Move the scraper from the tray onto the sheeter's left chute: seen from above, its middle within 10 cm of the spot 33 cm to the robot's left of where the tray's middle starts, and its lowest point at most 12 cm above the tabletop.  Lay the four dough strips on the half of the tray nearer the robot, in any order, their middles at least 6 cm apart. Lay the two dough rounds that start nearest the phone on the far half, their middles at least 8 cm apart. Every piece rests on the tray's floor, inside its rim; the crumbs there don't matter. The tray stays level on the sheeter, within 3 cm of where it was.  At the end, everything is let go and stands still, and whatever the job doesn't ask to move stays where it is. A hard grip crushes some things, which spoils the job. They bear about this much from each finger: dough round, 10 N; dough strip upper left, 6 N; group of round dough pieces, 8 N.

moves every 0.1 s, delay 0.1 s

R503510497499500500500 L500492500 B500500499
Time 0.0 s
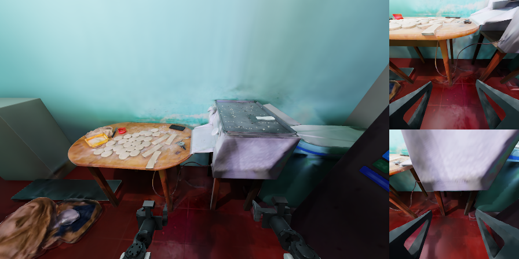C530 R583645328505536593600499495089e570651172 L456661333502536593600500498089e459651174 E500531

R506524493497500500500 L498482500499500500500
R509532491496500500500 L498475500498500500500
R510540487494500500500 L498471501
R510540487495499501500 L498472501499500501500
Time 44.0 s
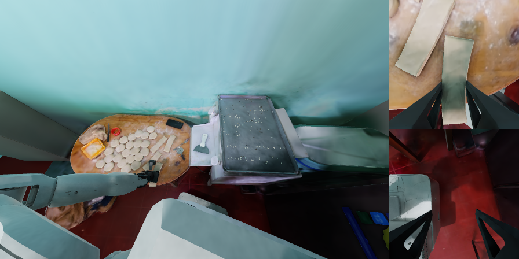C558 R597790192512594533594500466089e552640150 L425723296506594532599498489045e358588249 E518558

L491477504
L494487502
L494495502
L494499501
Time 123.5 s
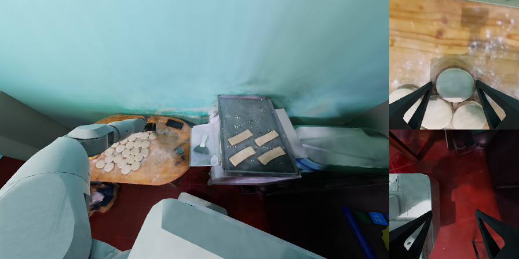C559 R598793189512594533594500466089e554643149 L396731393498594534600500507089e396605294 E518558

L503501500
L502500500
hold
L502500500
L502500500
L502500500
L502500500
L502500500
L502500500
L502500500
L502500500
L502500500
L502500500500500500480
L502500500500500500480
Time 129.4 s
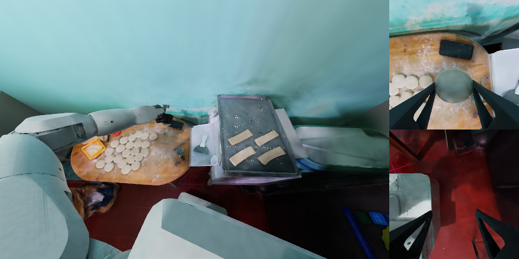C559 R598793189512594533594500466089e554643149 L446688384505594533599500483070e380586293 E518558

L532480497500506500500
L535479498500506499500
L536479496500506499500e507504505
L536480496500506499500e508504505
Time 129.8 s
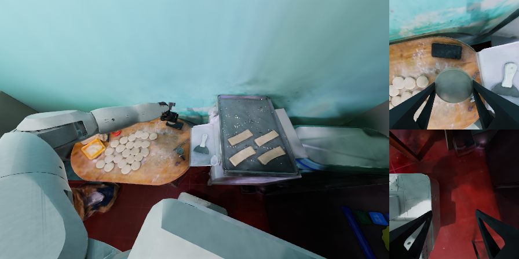C559 R598793189512594533594500466089e554643149 L459678383508594533597501475070e382586295 E518558

L535482494500506499500
L533485492499507500500
L535482494500507499500
L535480496501506499500
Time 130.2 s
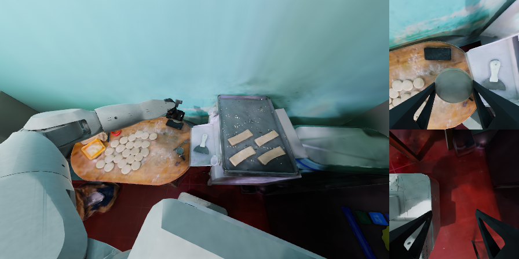C559 R598793189512594533594500466089e554643149 L469672380510594531595501468070e385587297 E518558

L536478497500506499500
L536480497500506499500
L537481499501507499500e515493517
L538483499500507499500e517491519
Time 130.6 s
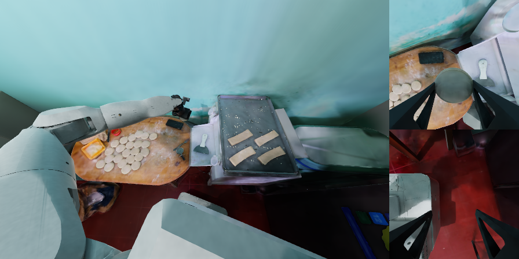C559 R598793189512594533594500466089e554643149 L483665379513594531591500460070e390587302 E518558

L539480502500507500500
L541479506501506499500
L541484504501506499500
L539489503500506499500e524491521
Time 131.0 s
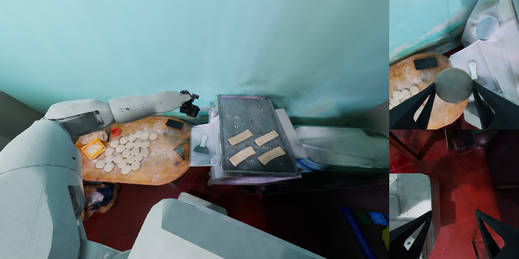C559 R598793189512594533594500466089e554643149 L497658379516594530587500452070e397585309 E518558

L538491504500506500500e525487523
L540488510501506499500e528486524
L544482515502505498500
L542487512501505499500
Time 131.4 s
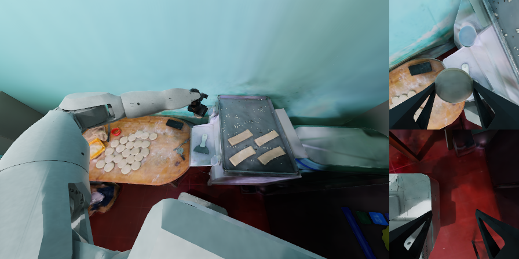C559 R598793189512594533594500466089e554643149 L511655381519594528584500445070e407582316 E518558

L540495509500506500500
L538500508500506500500e533488520
L538501509500505500500e534484520
L540493515501505499500e536486518
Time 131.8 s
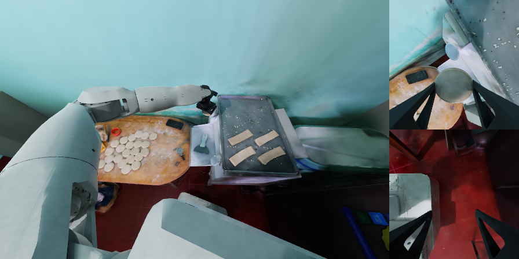C559 R598793189512594533594500466089e554643149 L523658382519595524579500439070e419581322 E518558

L544487519503505498500
L542493514502505499500
L539500510500505500500
L538504508499504501500
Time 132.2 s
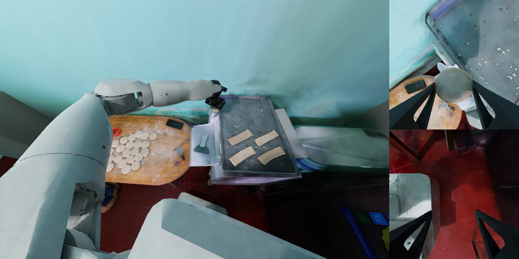C559 R598793189512594533594500466089e554643149 L537653389523594526576500435070e431578326 E518558

L538502509500504501500
L540499510501505500500e540493508
L540498510501504500500e541491507
L539496512501503500500
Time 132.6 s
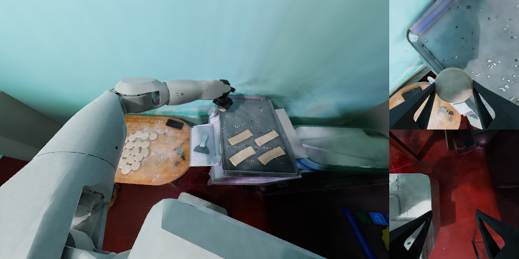C559 R598793189512594533594500466089e554643149 L552656393523594524572500431070e448578328 E518558

L540497512501503499500
L537505509500503500500
L531511506
L521509502
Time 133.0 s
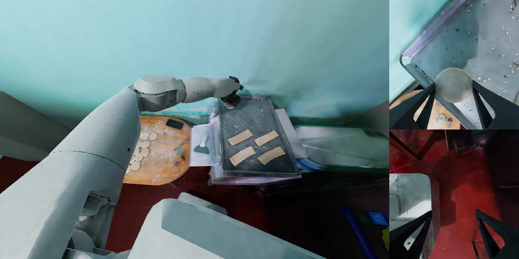C559 R598793189512594533594500466089e554643149 L565656398524594524570500429070e462577329 E518558

L514510500
L507515501
L504517502
L503514500
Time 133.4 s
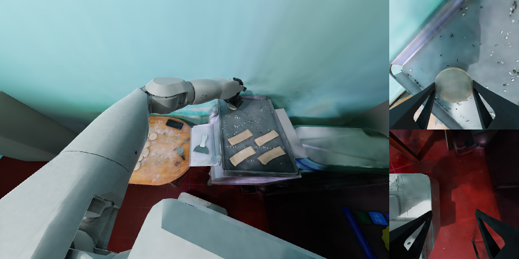C559 R598793189512594533594500466089e554643149 L568661399523594523570500429070e469579327 E518558

L505510498
L504509498e504510496
L503506500e503509496
L502508498
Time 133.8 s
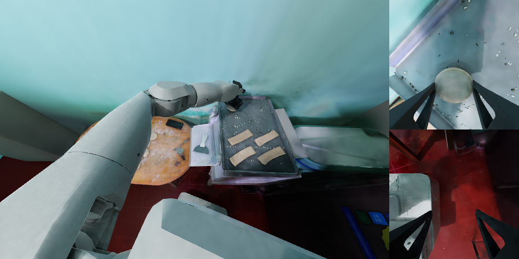C559 R598793189512594533594500466089e554643149 L569663400524594524570501429070e471582326 E518558

L501510496
L502509497
L503505498
L503502499
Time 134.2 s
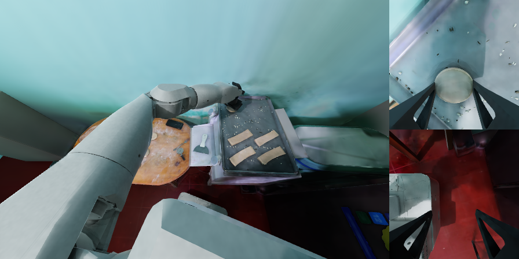C559 R598793189512594533594500466089e554643149 L568667399523594523570500429070e471583325 E518558

L503501499
L502501499
L502501500
hold
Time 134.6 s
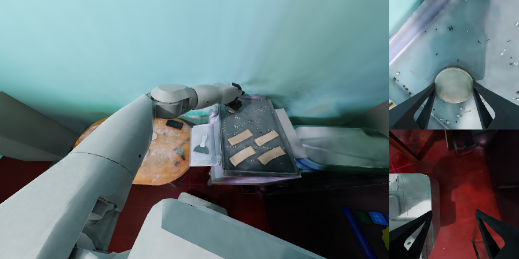C559 R598793189512594533594500466089e554643149 L569667399524594523570500429070e472584325 E518558

L502499499
L501499499
hold
hold
L500499500500501500520
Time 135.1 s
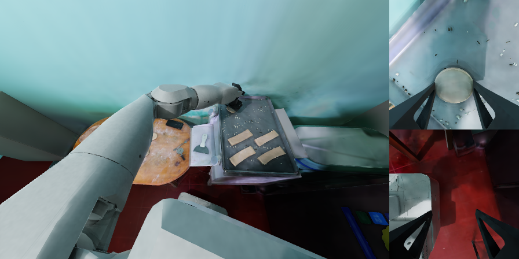C559 R598793189512594533594500466089e554643149 L569667398524594523570500428070e472584325 E518558

L500498500500501500520
L499486500500500500512
L499474501
L491466498
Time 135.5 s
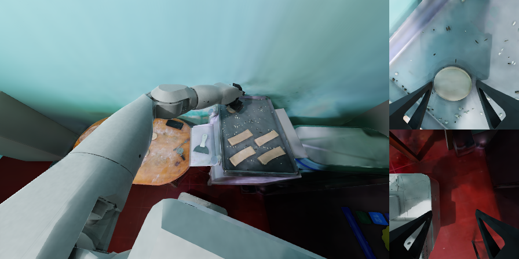C559 R598793189512594533594500466089e554643149 L570666397524594523569500428089e470583326 E518558

L482463499
L469476494500501500500
L462489492
L458498489500501501500
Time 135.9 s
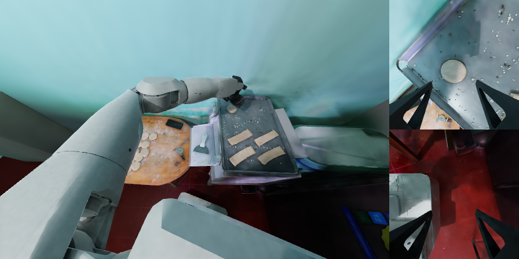C559 R598793189512594533594500466089e554643149 L564653395525594524568500427089e459578328 E518558

L458502487499501500500
L461502486499502500500e457490499
L461501487e459489498
L462499489500502501500
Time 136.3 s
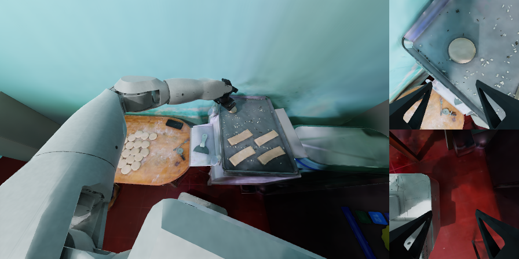C559 R598793189512594533594500466089e554643149 L547655388524595522566500425089e440577328 E518558

L464494490
L462497490500502500500
L461500488
L460502489500502500500
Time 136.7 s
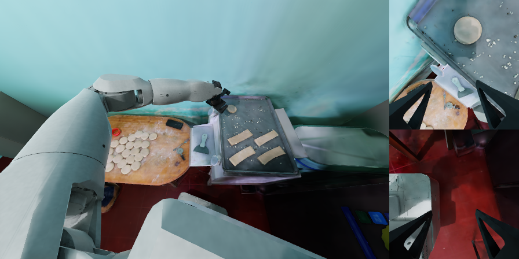C559 R598793189512594533594500466089e554643149 L534654384526594521564500423089e426574326 E518558

L461501489
L461503490500502500500
L461504491
L461506492500502500500
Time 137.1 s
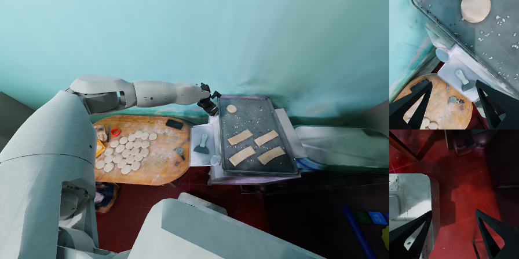C559 R598793189512594533594500466089e554643149 L522655380527594521562500422089e414573323 E518558

L461506492500503500500e468502483
L461508493e470504482
L460513491498502501500
L460516490498502501500
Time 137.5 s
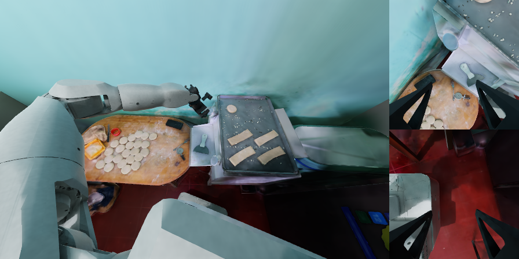C559 R598793189512594533594500466089e554643149 L506658378528594520558500419089e401572316 E518558

L461512495500502501500
L462511497500502500500
L463512498500502500500e477506480
L463514498500502500500e479509480
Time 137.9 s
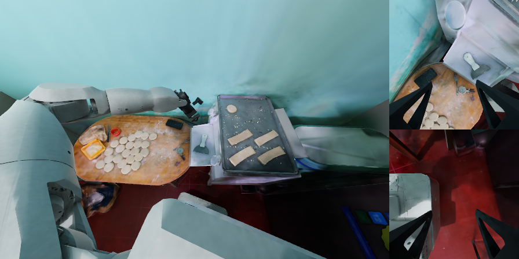C559 R598793189512594533594500466089e554643149 L493662377529594520555501417089e393572311 E518558

L461520494499502501500
L457525492498502502500
L460520497499502501500
L463514502500502500500e484505483
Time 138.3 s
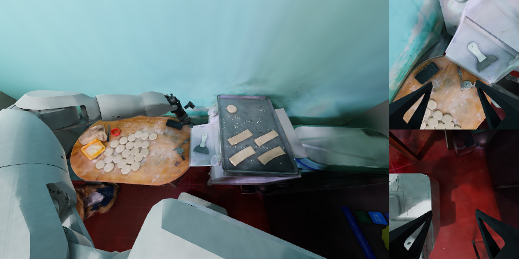C559 R598793189512594533594500466089e554643149 L479671374529594517551500414089e386574305 E518558

L464513502e485507483
L461520497499502500500
L456527491497502502500
L458520496499502502500
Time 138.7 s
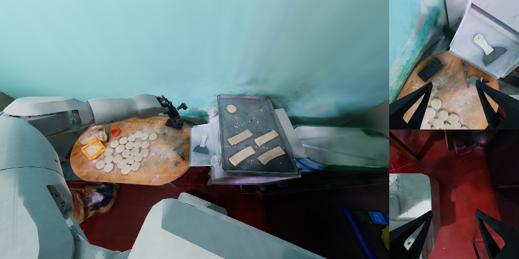C559 R598793189512594533594500466089e554643149 L466677374530594516548499412089e381575300 E518558

L463514500e489504485
L465512502500502500500e489505485
L461519496
L456526490498501502500
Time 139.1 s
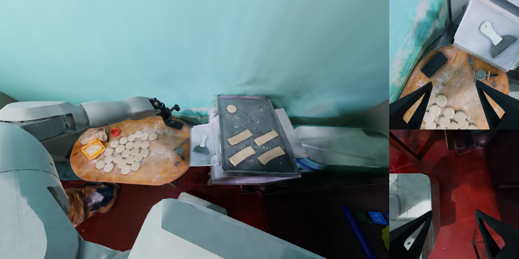C559 R598793189512594533594500466089e554643149 L456679377532593517545501411089e378576296 E518558

L459520494499502501500
L463516499
L464514501500501501500
L463515498499502501500e495505490
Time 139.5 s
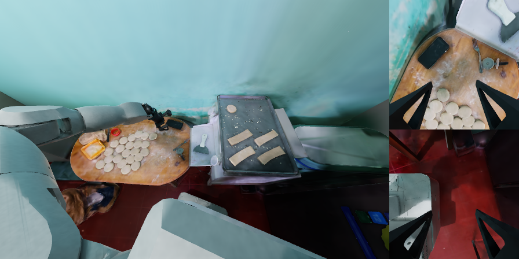C559 R598793189512594533594500466089e554643149 L440688376532594515543500410089e374577292 E518558

L462517496e495507489
L459521493499502501500
L457523492
L461518495499501501500
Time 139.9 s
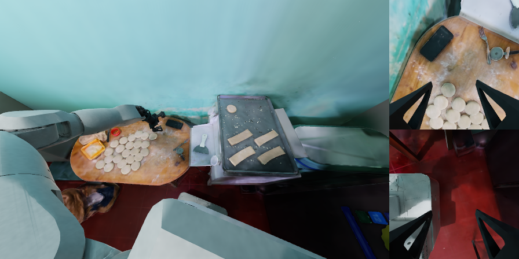C559 R598793189512594533594500466089e554643149 L428694376532594514540500408089e373578290 E518558

L464515498
L465517498499502501500
L466520498
L472525496
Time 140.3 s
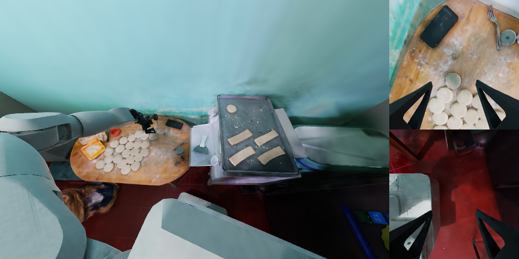C559 R598793189512594533594500466089e554643149 L412701377531594514538501408089e374580289 E518558

L481526495499501500500
L489520496
L495517497
L497516497
